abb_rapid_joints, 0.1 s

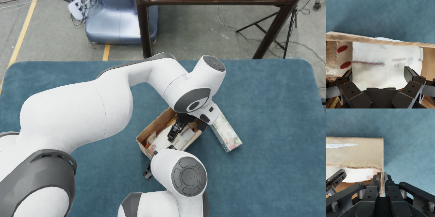R joints 12 -5 27 -158 34 173 93, 379 13 150, 25 24 -94, -75 66 -3, 5. L joints 3 47 -45 -93 32 101 27, 494 -57 95, -31 24 -92, -77 50 39, 85. Camera 249 -23 888, 39 3 -92, 6 -100 -1
T_ROB_R: MoveAbsJ [12.0,-4.9,27.3,-158.3,33.5,173.1,93.5], vmax, fine, tool0;
T_ROB_R: g_MoveTo 5.0;
T_ROB_L: MoveAbsJ [3.0,47.4,-44.7,-92.8,32.0,101.4,26.7], vmax, fine, tool0;
T_ROB_L: g_MoveTo 84.9;

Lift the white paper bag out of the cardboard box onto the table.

T_ROB_R: MoveAbsJ [12.0,-4.9,27.4,-158.3,33.5,173.1,93.5], vmax, fine, tool0;
T_ROB_R: g_MoveTo 0.0;
T_ROB_L: MoveAbsJ [3.3,46.8,-45.9,-89.8,27.0,93.7,26.4], vmax, fine, tool0;
